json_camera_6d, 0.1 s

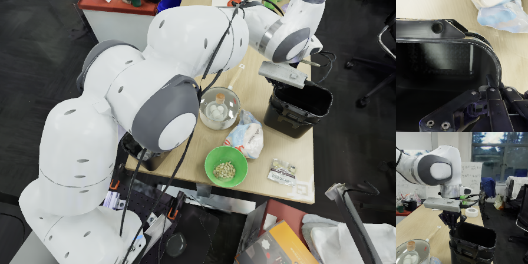R 281 -156 838, 6 47 88, -88 -40 27, 4. Camera 885, -1 -44 -90
{"arm": {"position": [0.281, -0.156, 0.838], "rotation": [-0.476, 0.791, -0.385, -0.877, -0.395, 0.272], "gripper": 0.004}}

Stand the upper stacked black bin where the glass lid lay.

{"arm": {"position": [0.281, -0.164, 0.822], "rotation": [-0.476, 0.789, -0.388, -0.877, -0.397, 0.270], "gripper": 0.000}}
